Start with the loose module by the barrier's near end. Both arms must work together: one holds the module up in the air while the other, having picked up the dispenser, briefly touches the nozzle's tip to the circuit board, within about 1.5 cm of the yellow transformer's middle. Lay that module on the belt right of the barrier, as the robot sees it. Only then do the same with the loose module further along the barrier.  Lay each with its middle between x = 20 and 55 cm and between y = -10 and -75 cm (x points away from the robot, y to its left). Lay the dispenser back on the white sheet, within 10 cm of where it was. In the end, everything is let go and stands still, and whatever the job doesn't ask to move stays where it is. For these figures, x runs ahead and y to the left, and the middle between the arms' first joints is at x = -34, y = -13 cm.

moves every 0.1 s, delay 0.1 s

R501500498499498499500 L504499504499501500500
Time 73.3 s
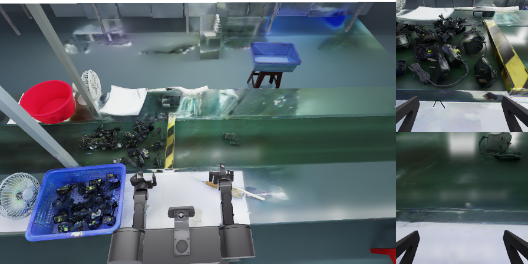C555 R538811393494560580600502506100e556809282 L423810389495535593600500505100e418808270

R503499497498496498500 L508500507496502501500
R505497494496491497500 L516495519494505502500
R509494492495487495500 L525491528492508503500
R513491491496486493500 L532490537489510504500
R512489491496485493500 L536490541487511504500
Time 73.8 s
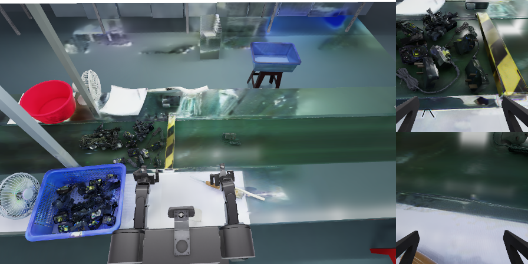C555 R538813389483568571597499524100e564806283 L430808398503548588600501496100e418807283

R511489491496485494500 L538489545487512504500
R511487493496485493500 L537490545487512504500
R510489493496484493500 L539494543486511504500
R509490493496484494500 L540495541485511503500
R511495492494485493500 L539498537486513503500
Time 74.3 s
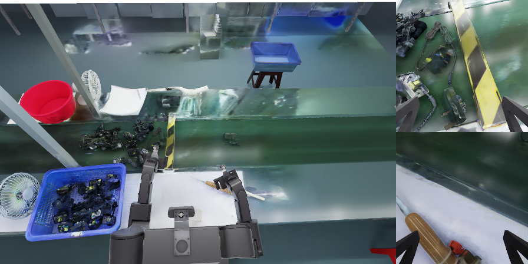C555 R541810382470577556585495552100e582799286 L446801419515568572597504476100e418800313

R510499492494485493500e539473513 L532500534488514505500
R511501493494485493500e540470514 L525508527490515507500
R514503491493484492500 L522511522491516507500
R512503493493485493494 L517514516492516507500
R512503493493485493494 L511514515493516507500
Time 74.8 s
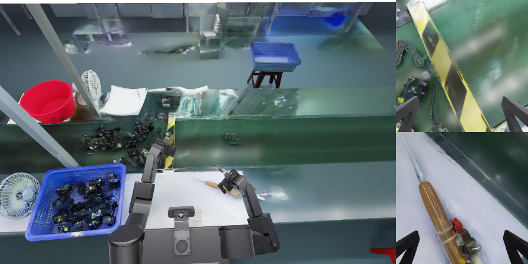C555 R543811375464587535563495577095e599785293 L461801433529579555584507446100e418786335

R512503493493485494494e533463519 L503514508494517506500
R514502493493485493500e534458521 L491514503494516506500
R517503492493485491500 L477514494495515505500
R512502494493487494500 L472512488496516503500
R507503496495491496500e514475516 L469511484496516503500
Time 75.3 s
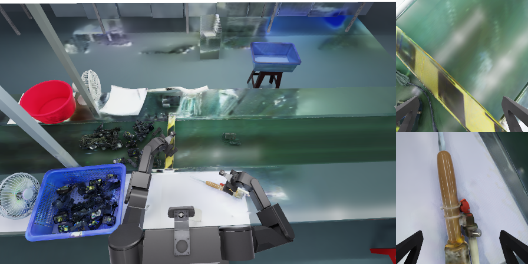C555 R546812370465592516541500591091e608773300 L460804431541582540563506423100e412777342

R509501500497495496500e515472514 L467510484496516503500
R512499500498498496500 L468508484497516503500
R506499502 L467509483497516502500
R503500502 L468509483496516502500
R503500502e507486505 L467510483496515503500
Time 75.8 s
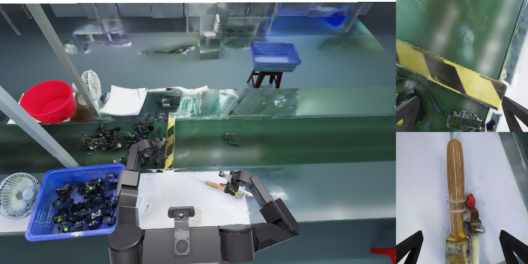C555 R548813370468594512536501593091e612766304 L448806421550584522534504406100e401771341

R503500502e508484506 L472508486496513502500
R508497502 L474508487496511502500
R503497503 L481507491497507502500e486479506
R499498502 L484506495498504503500e487481505
L486506496499503505500
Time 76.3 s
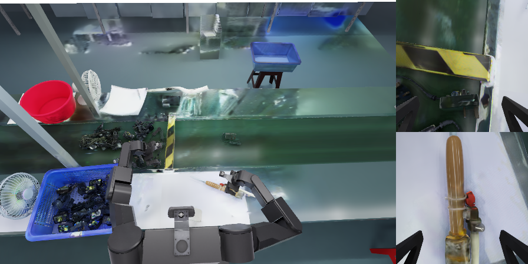C555 R549813370468594511536501593091e613763305 L440808414554584509515501401100e395764343

Re503492504 L492503500499500503500
Re503493503 L496503500
R502501499 L496503500
L497502500
L496502500
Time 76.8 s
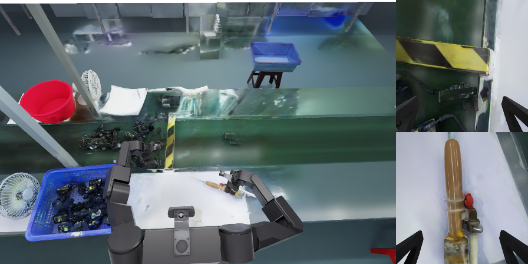C555 R548812370468594512537501593091e614762306 L439808414553585509515501401100e393762343

L497502500
L497501501
L498501500
L498501500
hold
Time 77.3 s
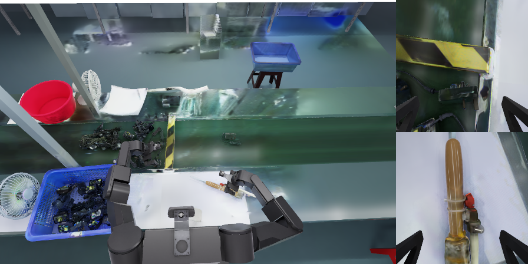C555 R548813370467594511537501593091e613762306 L438809414552585508515500401100e393762343

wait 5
R498509501501498499500 L499509501
R496519503501496499500 L497518502500498500500
R493531504499497500500 L501527502499497498500
R488538506499498501500 L503535502e504496505
R489532504 L508529499e505493507
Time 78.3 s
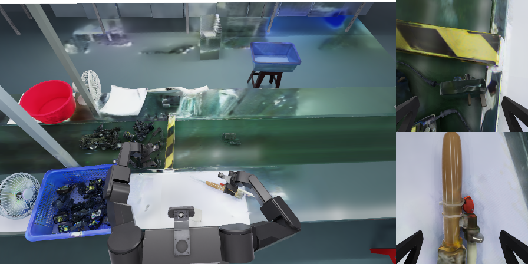C555 R546821372468594513531498595091e611765308 L436818416554584512519502402100e393761344

R493524500 L504524497498501503500
R497517499 L506510502
R497514498 L508506501
R496510497 L508503501
R497508496 L507501501
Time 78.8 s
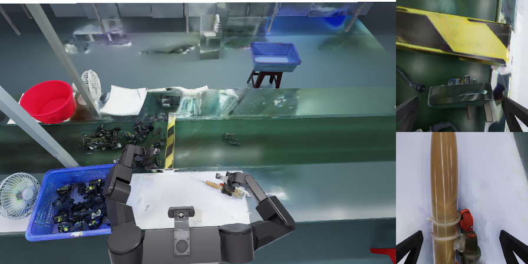C555 R545826374468594513532498595091e608769309 L436825415551585510519500402100e394760345

R497506496 L506500501
R498506496 L507500501
R497507496 L507500501
R497506496 L507500501
R498506496 L506500501
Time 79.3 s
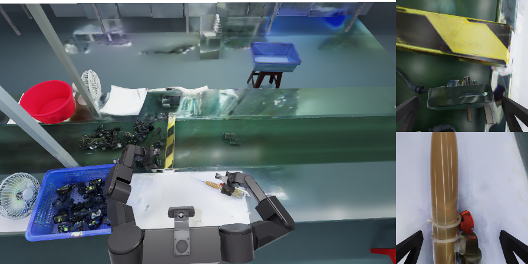C555 R544827373467594512532499595091e608769309 L437825415551585510518500402100e395760346

R500504497 L503499501
R500502498
hold
hold
hold
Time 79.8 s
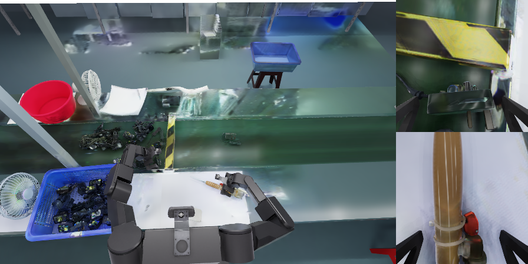C555 R544828373467594511532500595091e607770309 L437825415552585510518500402100e396760346

hold
R500500500500500500460 L500500500500500500460
R500500500500500500460 L500500500500500500460
R500500500500500500460 L500500500500500500460
R500500500500500500460 L500500500500500500460
R500500500500500500460 L500500500500500500460
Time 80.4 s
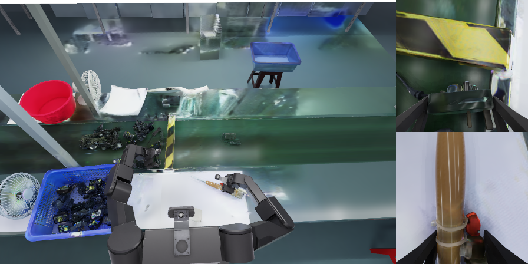C555 R544828373467594511532500595053e607770309 L437825415552585510518500402073e396760346

R500500500500500500460 L500500500500500500460
R500500500500500500460
R500493501 L502494499
R500487502 L503487499
R497472508 L507473499502500497490
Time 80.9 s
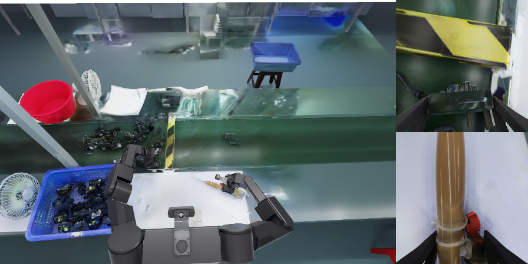C555 R544828371469595508533503594053e607769311 L438821416550586509519500402073e395760345

R493458515503498501490 L509461500504501495490
R486450533507494500490 L508454502507502491490e484497492
R482450545509493499490 L504452505509503488490e480488495
R475457551508493500490 L494452507510504491490
R472464551506492501490e481482551 L498444512512503488490
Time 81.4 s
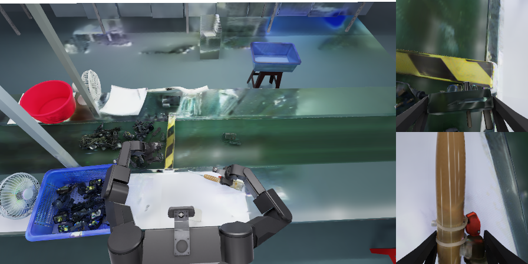C555 R537812384469594512524496597053e603765321 L442803417562577515516506401073e391759344

R476467552506493500490e481474552 L505440513513503485490
R481464554507494498490 L503443512513503486490e486481500
R480464554506494499490 L497459509509501490490e485480500
R476465553506493499490 L492474505506501497490
R478464554506494499490e471465545 L497489500503501499490
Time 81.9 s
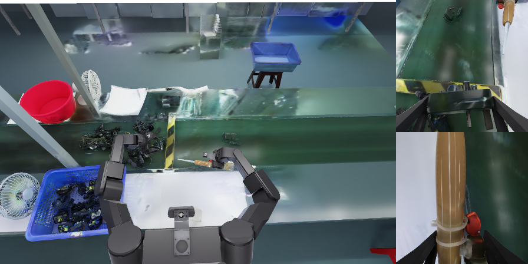C555 R524799405469594514508488599053e590757343 L444780423578558524515519403073e386752344

R480464554506495499490e469460543 L499497499
R483465550506496497490 L499497498e493489499
R480469545504497499490 L499497498e491487499
R479477533503498500490 L495498497
R481481527 L496496499
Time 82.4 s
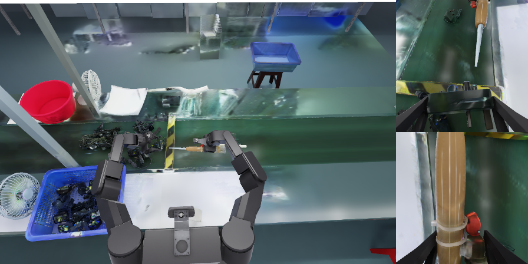C555 R511788424469593518498481598053e575745359 L444780422577559524514520403073e385749344

R488485517 L499496500
R492486513 Le494489500
R497486509 Le495489500
R500486508 L497502498
R501486507
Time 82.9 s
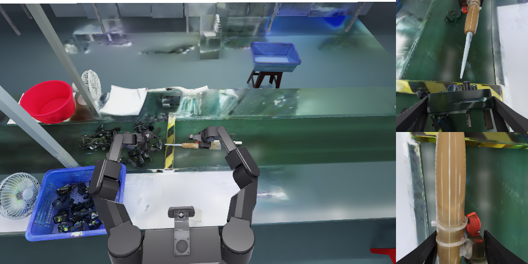C555 R507788427469594517499482598053e568742362 L443779422577559524514521403073e383747344

R501486507 L503499500
R500486506 L502500500
R500486506
R500488505
R500494502
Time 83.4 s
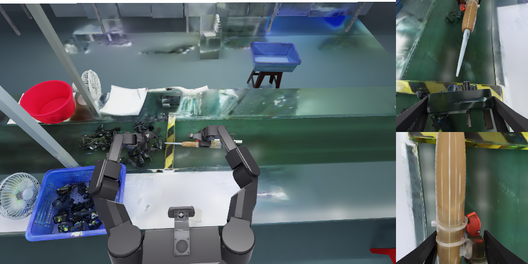C555 R507785429469593519499480598053e568741363 L444779422578558524514521403073e383747344

hold
hold
hold
R498499498
R497499497
R492498494
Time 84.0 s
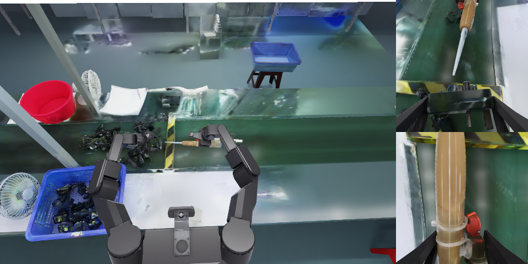C555 R507785429470593519500480598053e568741363 L444779422578558524514521403073e383746344

R489498492
R488500492
R488503493
R487504494
R485504494
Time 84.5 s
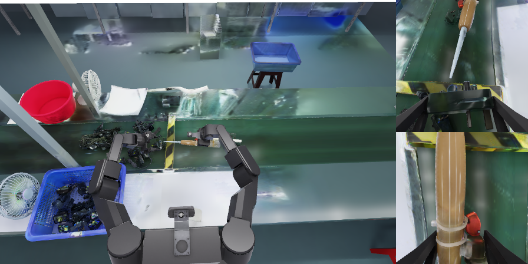C555 R505783428470593521501479598053e568741363 L444779422578558524514521403073e383746344

R486504493
R489505494
R492505494
R494505494
R494506494e500499500
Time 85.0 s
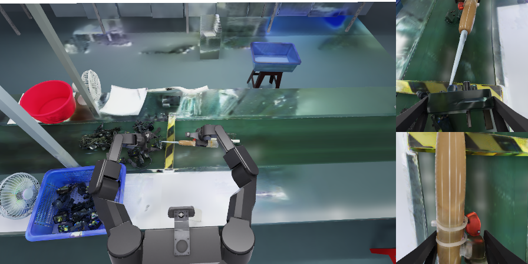C555 R502783428470593520501479598053e567741363 L444779422578558524514521403073e383746344

R494505494
R496503495
R497498498 L503500500
R497498498
R497499499
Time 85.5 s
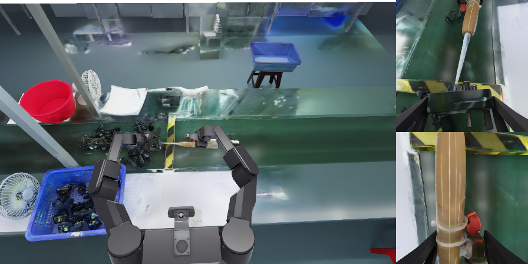C555 R502784427470594520500480598053e567741363 L443779422577559524514521403073e383746344

R497499499
R497500499
R497500499
R498500499
R507500499
R516500500
R531502496
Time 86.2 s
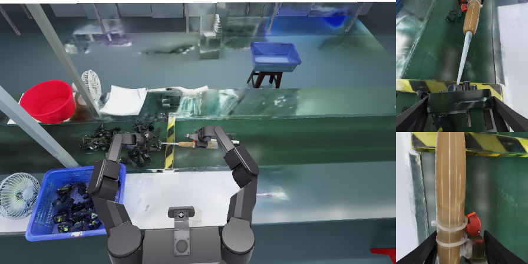C555 R502784426468593519498480598053e570741362 L443779422577559524515521403073e383746344

R543505493
R546515480500504498490 L507497502e500491503
R538525467499504498490 L512494504499499500490e503489506
R521531452 L523489507499499503490
R514529448 L536483511498498503490
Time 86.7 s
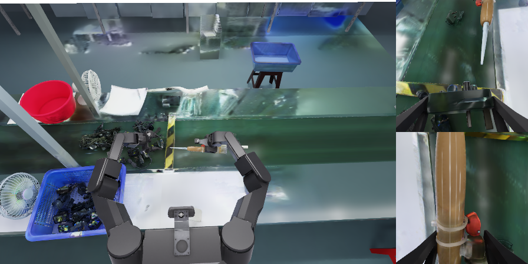C555 R516790415468593519500480598053e584747353 L447777425577559526517519403073e386744347

R513526447 L552486510498498503490
R515525448 L557492510498498503490
R516526448 L556503505497498503490
R516527448 L558505505497498503490
R516527449 L559506504497498503490
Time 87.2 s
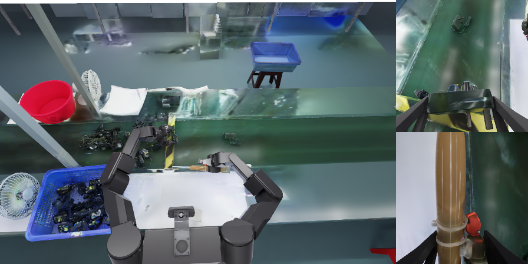C555 R521803386467593519499480598053e598758335 L476774431572564527523515404073e402743356

R516526452 L558507506497497503490
R514519466 L553511505496496503490
R512514477 L548516504496495504490
R510506493501502497490 L538530498495493506490
R510503499501502497490 L530541492493491508490
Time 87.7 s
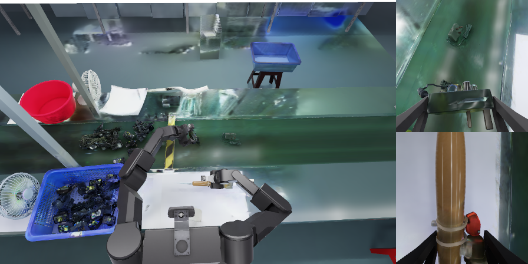C555 R523809373466592518498480598053e605761325 L500778434566569530531512405073e419747361

R510504502500502497490 L524553485491490508490
R511505503500502497490 L523564478490491508490e526537489
R511505503500503497490 L524564476490491508490e528535488
R511505503500503497490 L527558477490490505490
R510505503500502498490 L521553482492492506490
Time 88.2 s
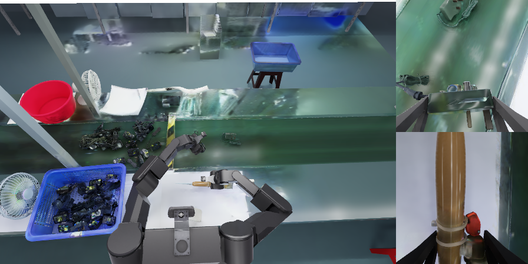C555 R524809373468593519499479598053e605761324 L514804428551580531548503413073e434757359

R506504502 L513556484492493506490
R504503502 L504552489494495505490
R503502502 L497547492496498504490
R502502501 L493536496497499503490
R502501501 L491529496497499503490
